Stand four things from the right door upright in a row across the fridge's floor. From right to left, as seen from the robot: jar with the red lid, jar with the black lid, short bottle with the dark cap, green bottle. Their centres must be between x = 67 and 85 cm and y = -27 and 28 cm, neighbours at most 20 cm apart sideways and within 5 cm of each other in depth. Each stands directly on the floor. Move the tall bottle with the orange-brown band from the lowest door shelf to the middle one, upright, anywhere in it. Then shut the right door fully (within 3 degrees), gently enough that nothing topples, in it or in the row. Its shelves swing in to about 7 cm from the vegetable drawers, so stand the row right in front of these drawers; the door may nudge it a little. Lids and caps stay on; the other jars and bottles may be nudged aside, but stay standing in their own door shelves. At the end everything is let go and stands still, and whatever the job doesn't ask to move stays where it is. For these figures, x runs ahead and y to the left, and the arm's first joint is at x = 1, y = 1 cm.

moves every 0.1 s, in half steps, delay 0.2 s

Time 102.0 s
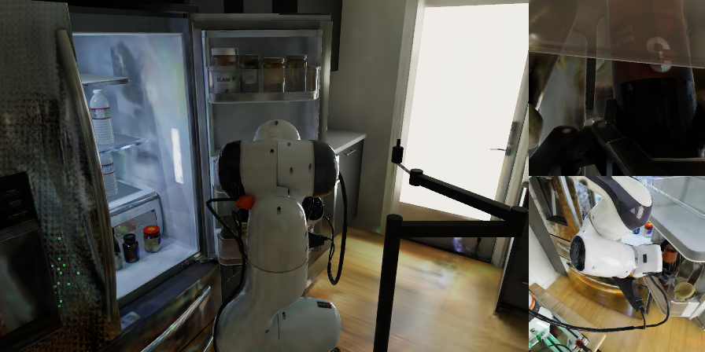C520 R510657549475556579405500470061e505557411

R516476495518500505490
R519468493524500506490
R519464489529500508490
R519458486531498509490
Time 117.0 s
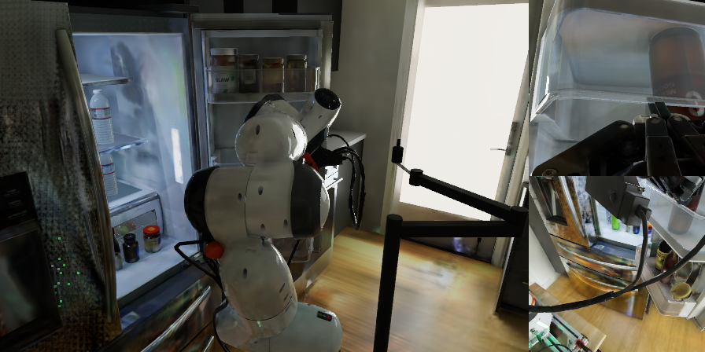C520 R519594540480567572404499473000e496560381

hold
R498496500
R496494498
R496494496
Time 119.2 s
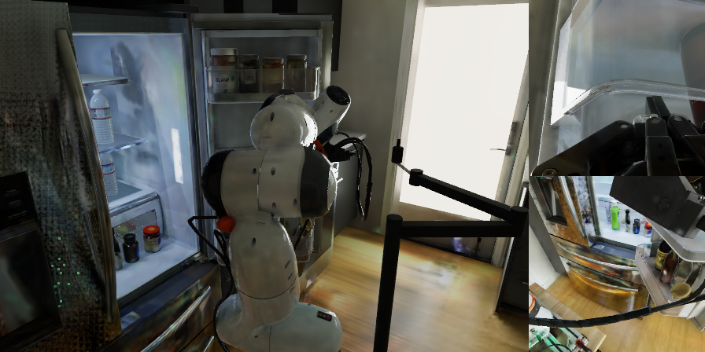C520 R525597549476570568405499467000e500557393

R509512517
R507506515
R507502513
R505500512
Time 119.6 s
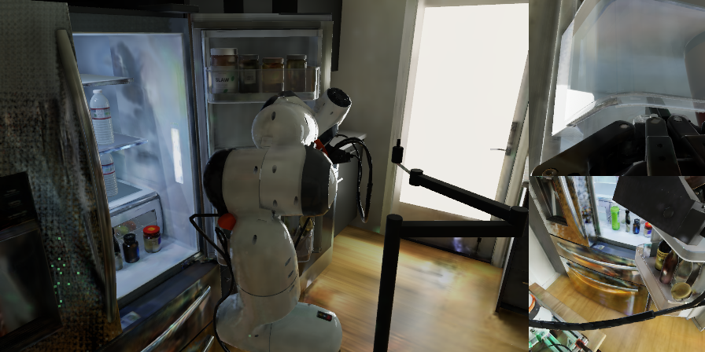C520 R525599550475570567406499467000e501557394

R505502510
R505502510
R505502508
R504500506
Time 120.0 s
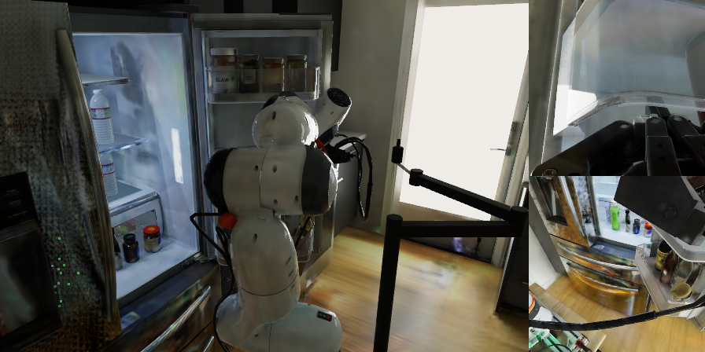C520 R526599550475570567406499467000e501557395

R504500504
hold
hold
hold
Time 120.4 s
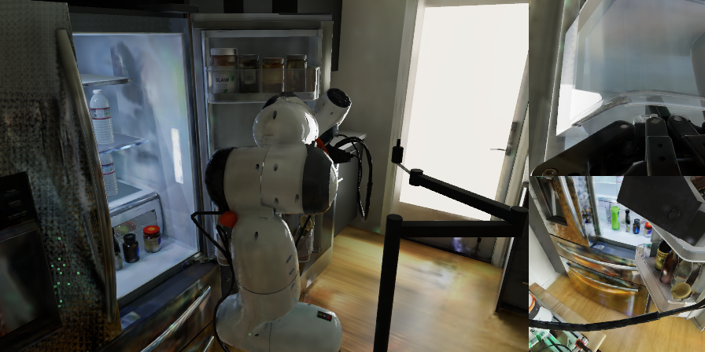C520 R526599552476570567406499467000e501557396

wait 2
R497498490
R495496484502500498500
R492496475
R491496467502502498500
R486500451500506498500
R481502436500508498500
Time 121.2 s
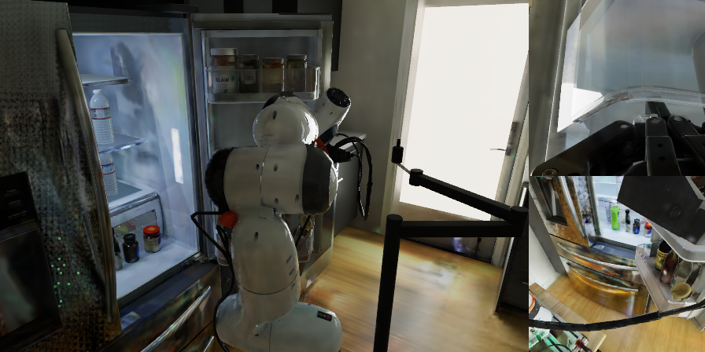C520 R526598551476570568405500467000e501557395

R473504418500512500500
R464506403500514502500
R457506390498518502500
R453508384498520500500
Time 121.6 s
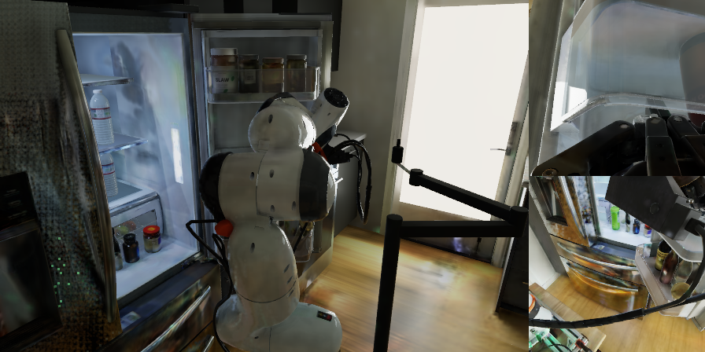C520 R524598546478570568405501469000e499558389

R460516394496518500500
R459530388494518500500
R457542384492518499500
R463548393490516499500
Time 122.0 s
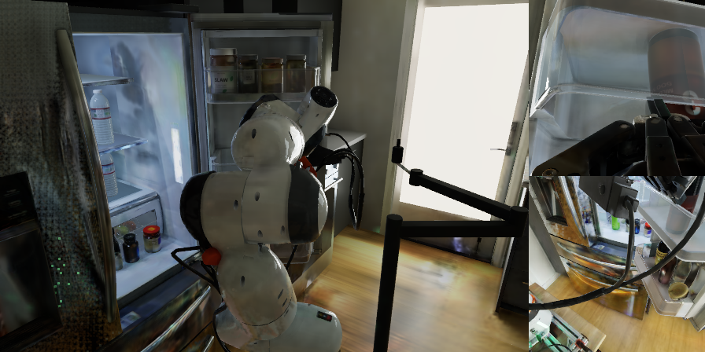C520 R518593536482567572403501475000e494561376

R457548392490518499500
R452538396492520501500
R457526408492518501500
R453522408494520500500
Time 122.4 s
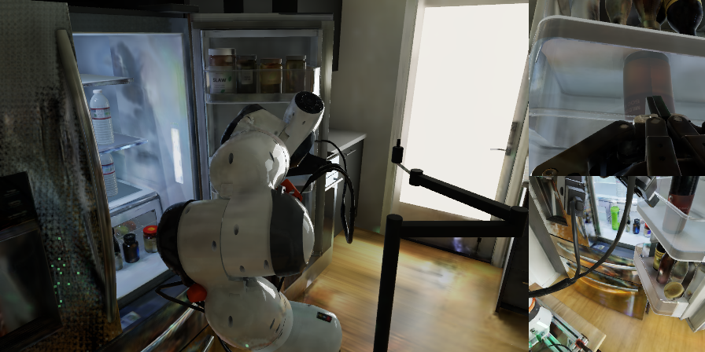C520 R511595524486568572402501480000e488568364

R449520408494520500500
R456522418494520500500e446578429
R452522418494520500500e445584431
R448524420494522500500
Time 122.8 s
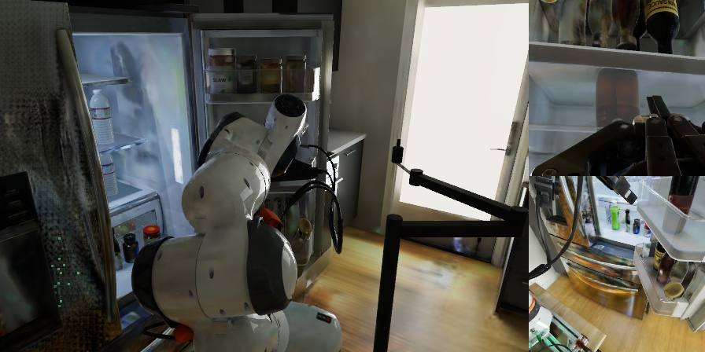C520 R502596514489569572401500485000e481576354

R452524428494520500500
R448524430494522498500
R443524431496522498500
R453524438496522500500
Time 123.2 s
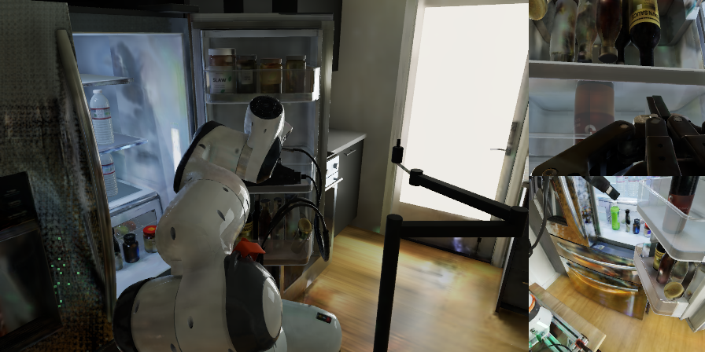C520 R493595506493569572400500491000e477585346

R447524440496522500500
R443526441496524500500
R450526450496522500500
R442524453496522500500e468566477
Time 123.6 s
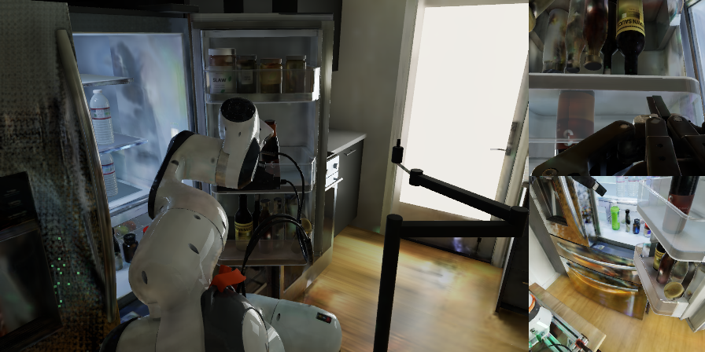C520 R482595498498569572400500497000e473594341

R435522455496522500500e469560481
R439520461494520500500
R433518462494520500500
R428516466494522500500
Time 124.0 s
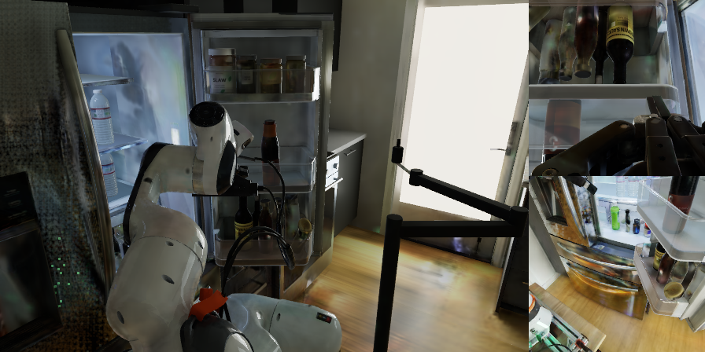C520 R472596493503569572400500503000e470602337

R438518473494520500500
R432518476496522500500
R429518480496524500500
R439518485496522500500e469516512
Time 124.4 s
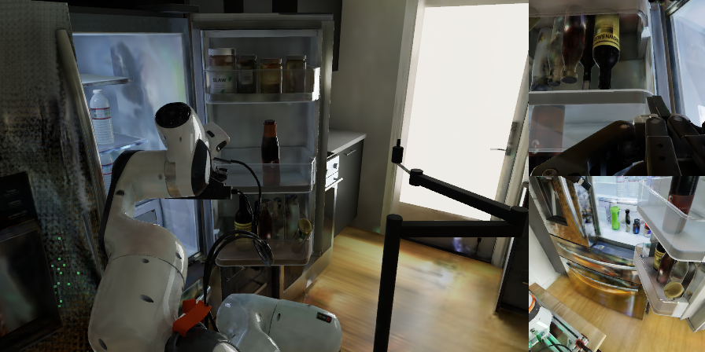C520 R460596489506569572400500508000e468606336

R437518489494524500500e464512517
R434518493494524500500
R436518499494524500500
R441516505494524500500
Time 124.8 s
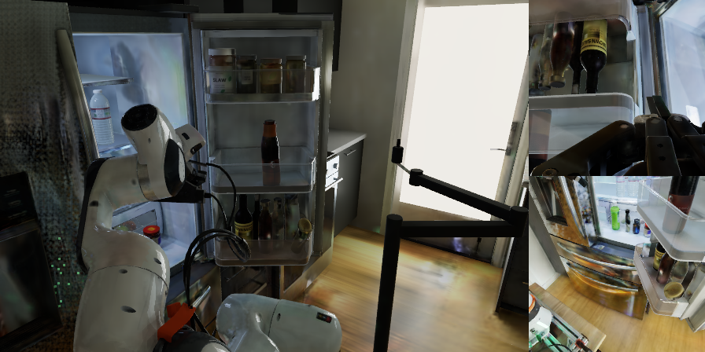C520 R448596486510569572401500514000e466608336

R457518511494522500500
R469518514492518499500
R487496507492512499500
R500474498492508501500
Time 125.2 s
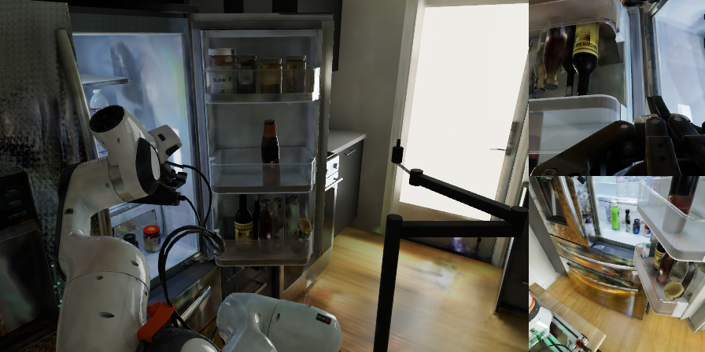C520 R438596484514568572402500520000e463609338

R509450489492504501500
R516434481490500501500
R515454487490500499500e509458517
R512482495488500499500e505466514
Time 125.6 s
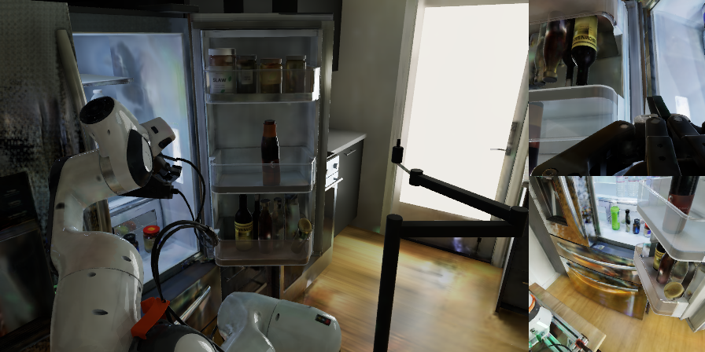C520 R436590483515568572402499520000e461608339

R508508503488502499500
R506522504488504497500
R506524502488504497500
R506522502490504497500
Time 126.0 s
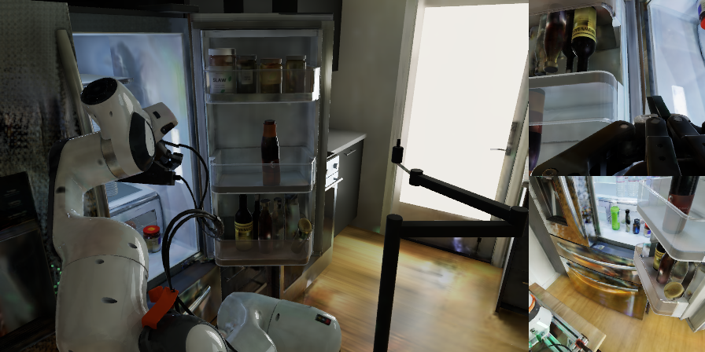C520 R438583482513568572402498519000e463604340

R504518504492504497500
R502512506496502498500
R502506504
R502500504
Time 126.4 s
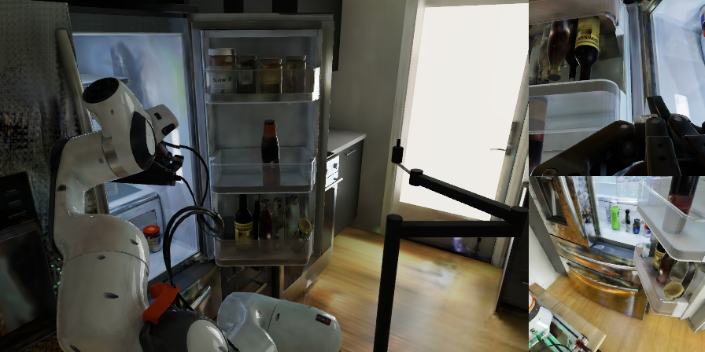C520 R438585481514571569402500519000e463603341

hold
hold
hold
hold
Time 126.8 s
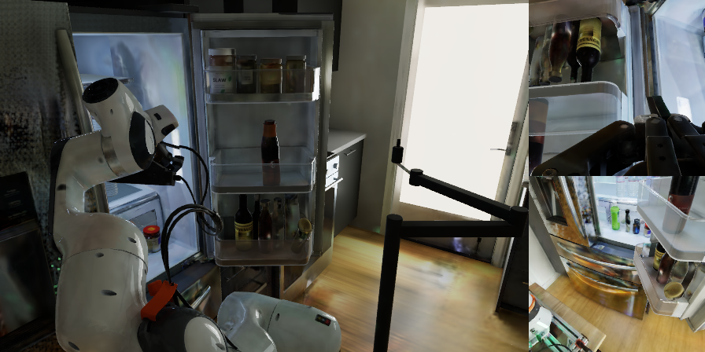C520 R438586482514571569402500520000e462603341

hold
hold
R528498506498488498514
R557496513498478498505
R557496513498478500500
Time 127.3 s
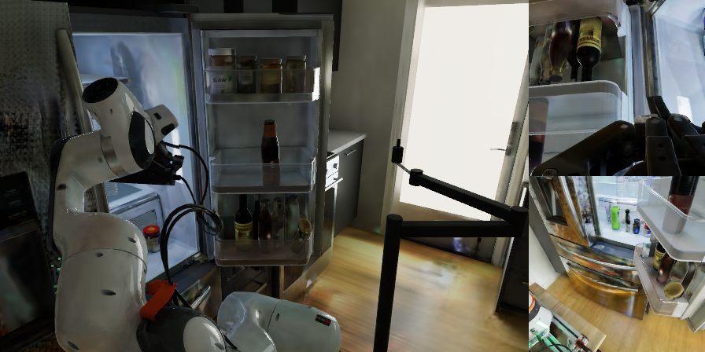C520 R438585482515571569402501520001e462603341

R569498520498472502504
R570500522498466502507
R572502524500462502500
R578502526498458502504
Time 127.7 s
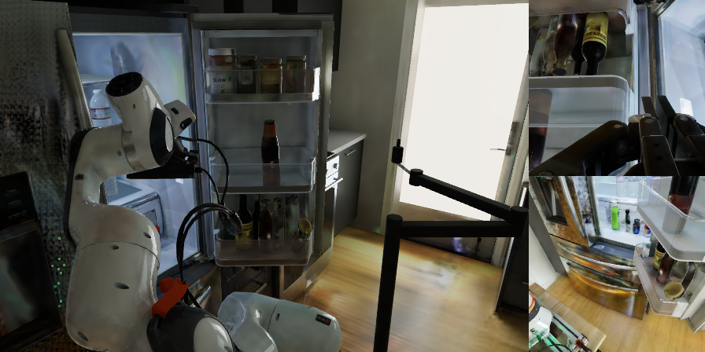C520 R448584484510572569401504511011e465601341

R582504527498456500507
R578506528498458500505
R578506530498458500507
R578506532500458500507
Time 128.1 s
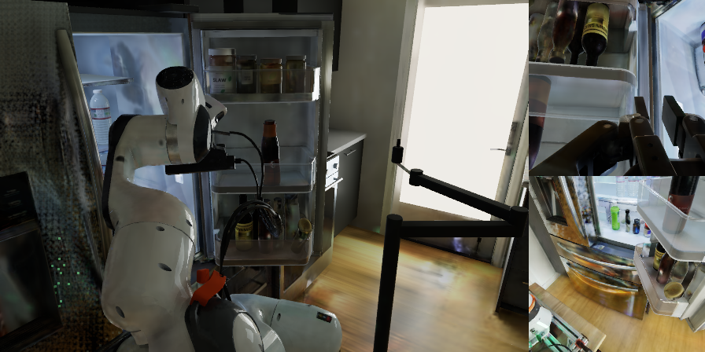C520 R461582487499573568400505492018e473596339

R574504532500460500505
R576504532500458500506
R576504532500458498507
R572504532500460498505
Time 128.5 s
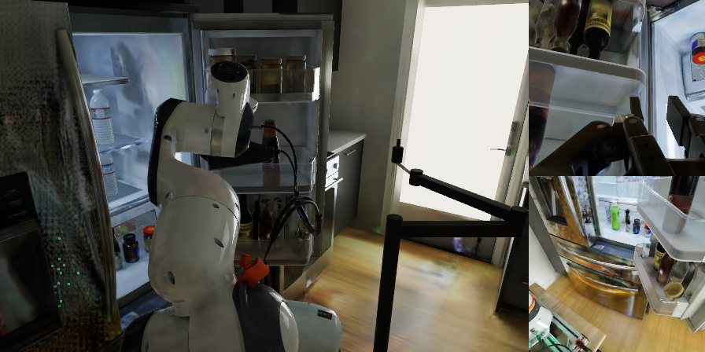C520 R474581490487574566404507474026e483589340

R572504534500460498507e596446530
R571500536500458498507e595446538
R567498536498460498505
R567498538498458498506
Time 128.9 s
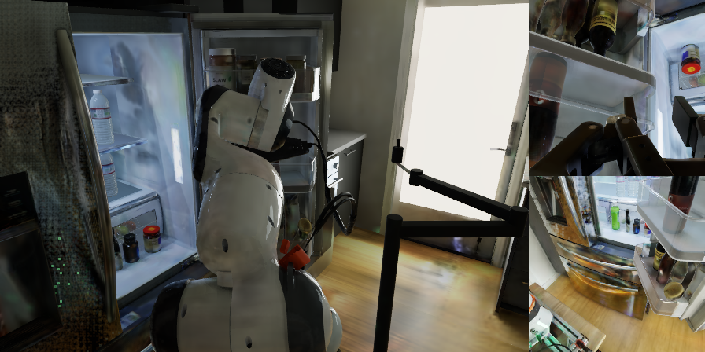C520 R488581493477575562411509456037e493582343

R569500538496456498506
R561500535496458498500
R561504541496456496500
R562506547498454494500
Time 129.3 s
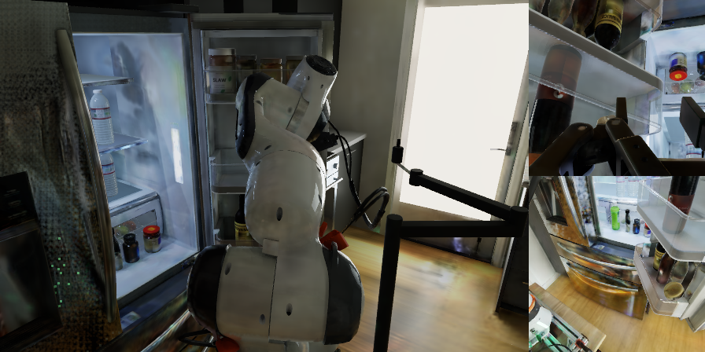C520 R501580497467575557421511440045e503576349

R547506544498460496500
R548510552498458496507
R547514560500454494507
R534512553500462496505
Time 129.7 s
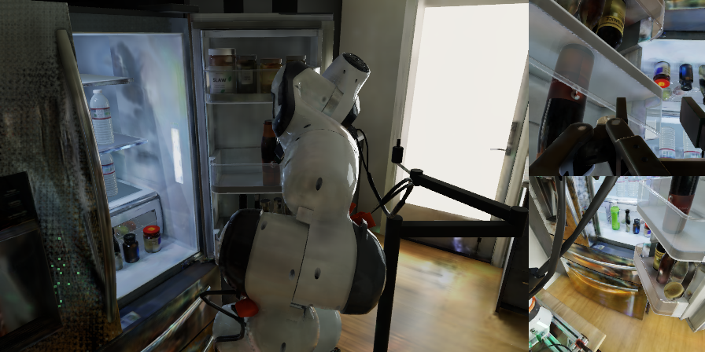C520 R513580501458575550434513426046e511570358

R533518563500458494500
R529520569502456494500
R519518562502462496500
R513518563502464498500
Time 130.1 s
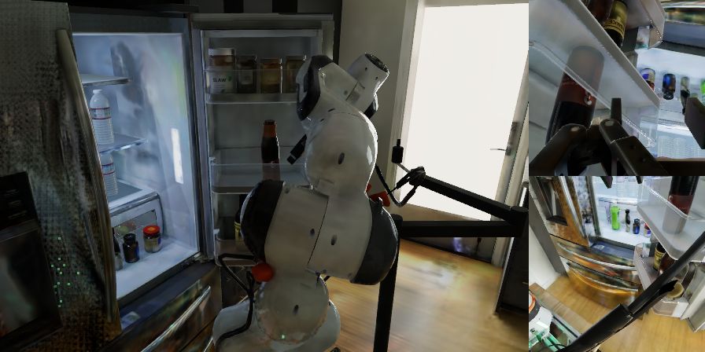C520 R521582507452576543450516415053e518565369

R503516560504466500500
R497514558504468502500
R494512554504472502500
R490508545502480504500
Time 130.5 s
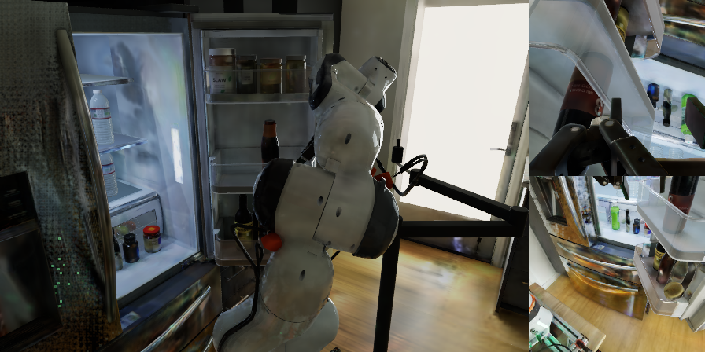C520 R526585514448578536466520408053e521561380

R487506541502482504500
R485504535502484504500
R485506533504484504500
R485506531504486504500
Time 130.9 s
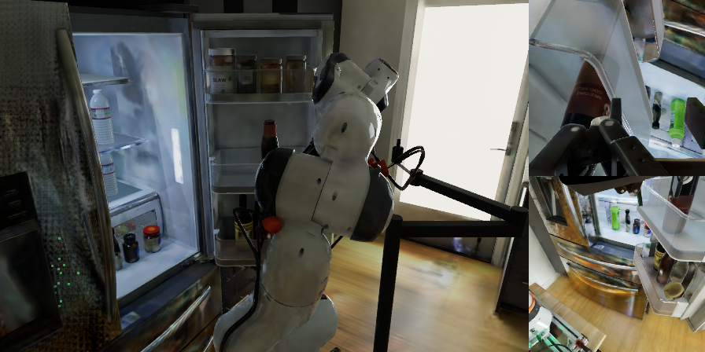C520 R528587519446578532475521406053e522560388

R483508531502486506500
R483508531502486506500
R482504527502490506500
R480502522502492506500
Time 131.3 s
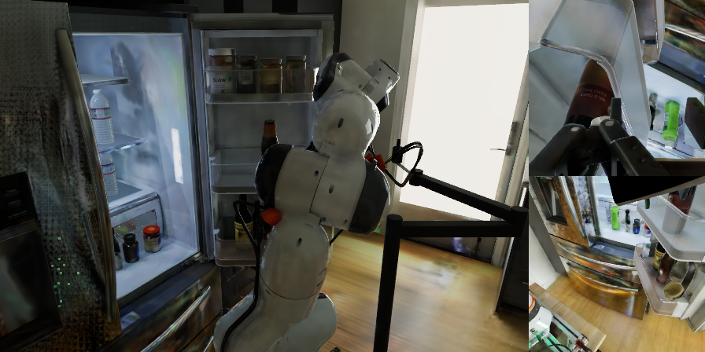C520 R529588521445578530480523405053e522559392

R478500518500494506500
R477500514500496506500
R477500514500496506500
R477500514502496506500
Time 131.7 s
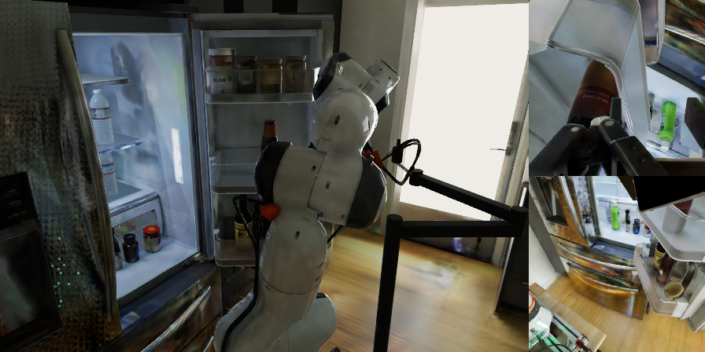C520 R530588523444578529482523404053e521558395

R481502513
R489502509
R496502506
hold
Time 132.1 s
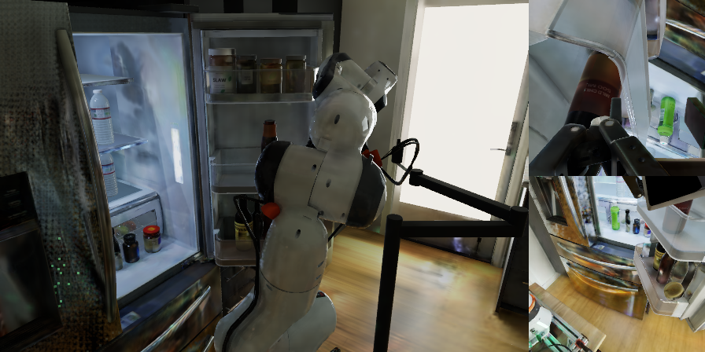C520 R527588524442577528484523404053e521558396

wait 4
R499514512
R498526526500498500500
R488544529
R482556529
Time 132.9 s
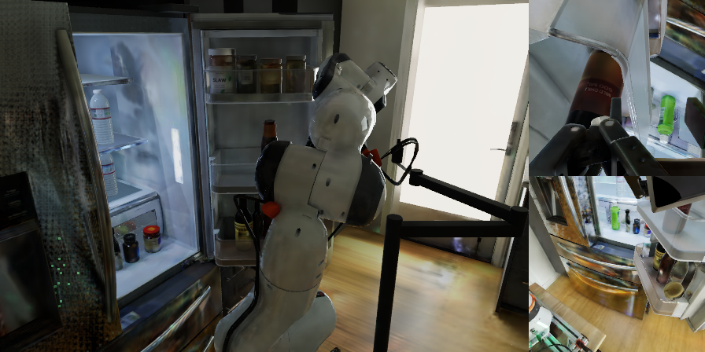C520 R527589525441576528484523404053e521558397

R476560524
R473558514
R477542506
R484524501
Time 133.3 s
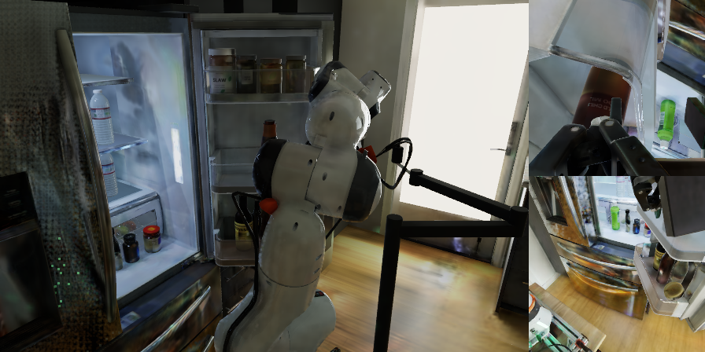C520 R525595529442577526485522404053e520558400

R485512487
R484504473502506502500
R478502454502512502500
R473502438502518500500
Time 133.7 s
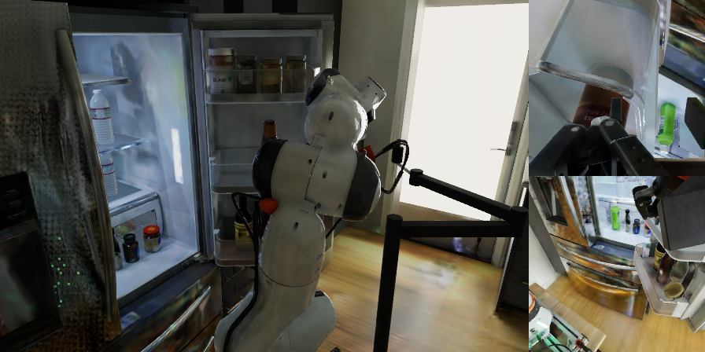C520 R523599529442577526485521403053e520558399

R466504423500524500500
R459504416500528500500
R446506399496532500500
R435508386496534500500
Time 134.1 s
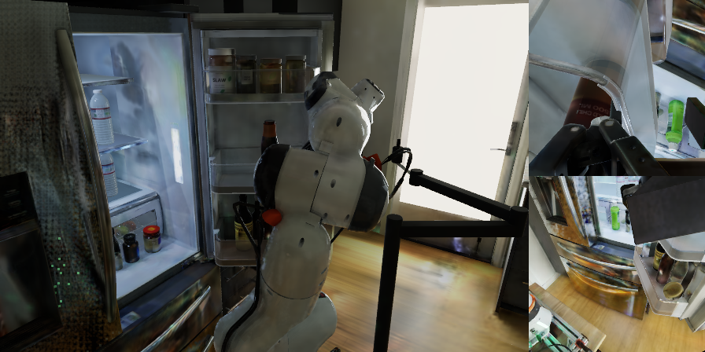C520 R520599526443576531478523405053e521559390

R425508380496536500500
R419512379496538500500
R436514399496530500500
R435518404496532498500
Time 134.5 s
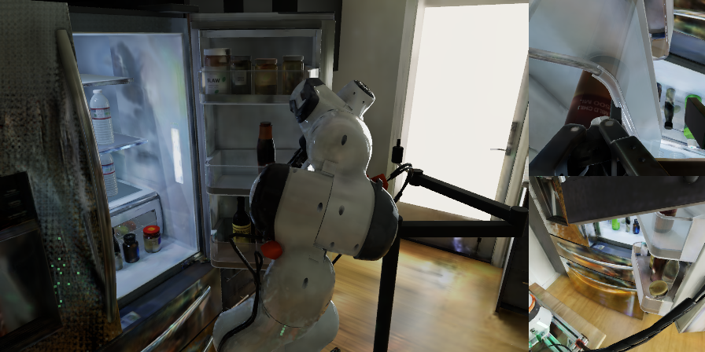C520 R512597516448576539462521410053e520563375

R435520410496534498500
R449522430498532496500
R446522429498534496500
R438522429498536496500
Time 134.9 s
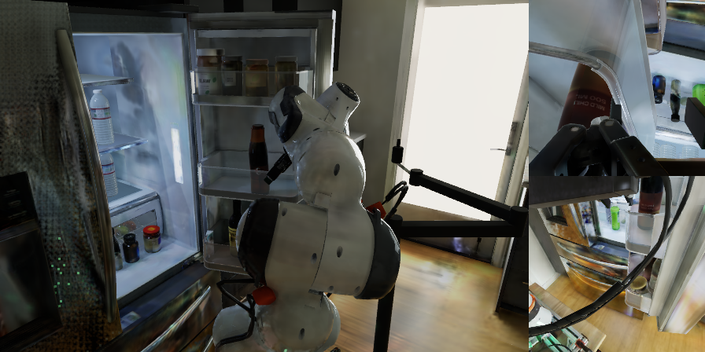C520 R502596506451575545450518415053e516569360

R451522440498532496500
R441522437498534496500
R433522434498536498500
R446522445498532498500
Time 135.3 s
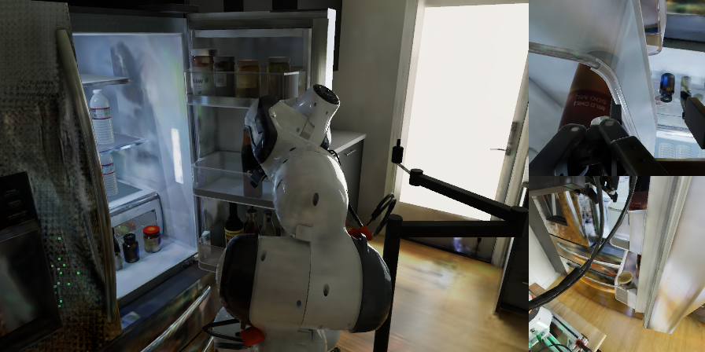C520 R494596499458576550439517422053e510575350

R438522445498534498500
R432522444498538500500
R448522454498534500500
R439522455500536500500
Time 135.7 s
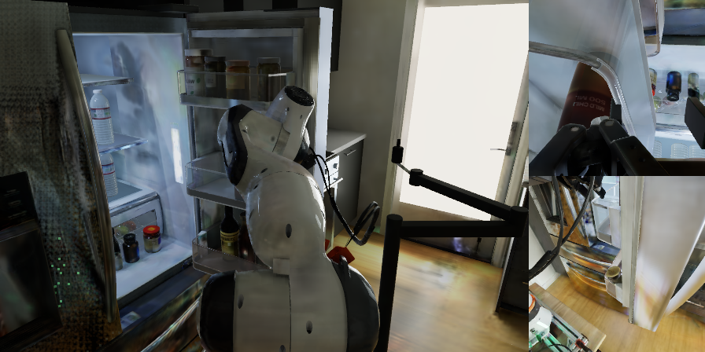C520 R484596493465576554430517431053e505582342

R433522454500540500500
R449522464500534500500
R441522463500536500500
R437522465498540500500
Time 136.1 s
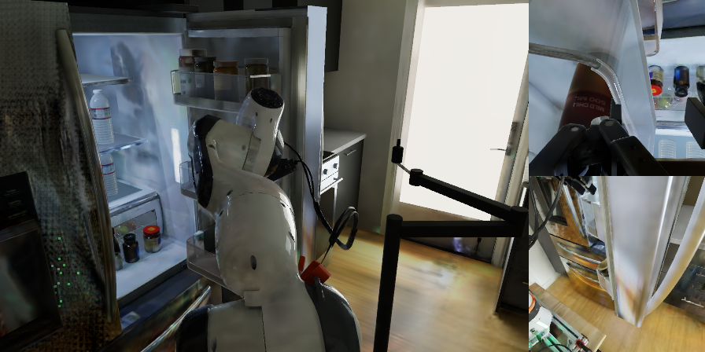C520 R473596488472576558421515441053e499588338

R450522470498536500500
R442524471498538500500
R434524471496540500500
R448524476496534500500
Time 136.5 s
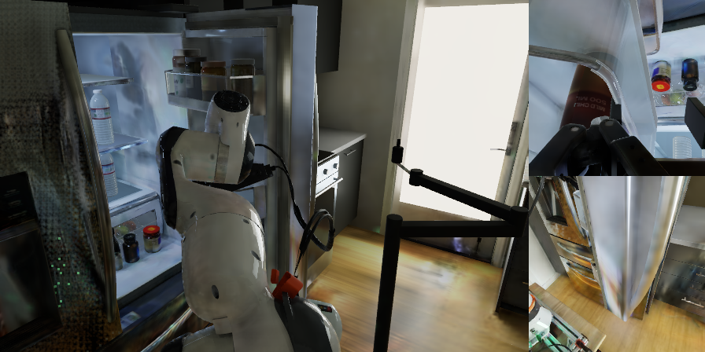C520 R463596485479576562413515452053e493593335

R438524477496536500500
R430524478494540500500
R443524479494534500500
R433524481492536499500e435524509
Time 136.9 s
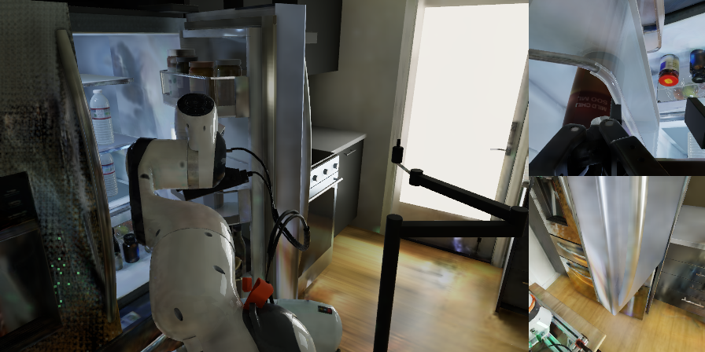C520 R453596484487575565407514465053e487596334

R425524484492540501500
R423524488494542502500
R420524492494540502500
R426524492492536501500
